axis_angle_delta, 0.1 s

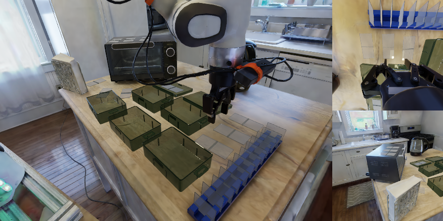R 476 -457 64, -1 -3 -100, -96 28 0, 67. Camera 9 -560 384, 71 45 -54, 52 -85 -4

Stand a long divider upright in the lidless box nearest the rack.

position: 1.3 -1.5 -0.5; rotation: 0.57 -0.25 0.79 2.6; gripper: 6.8
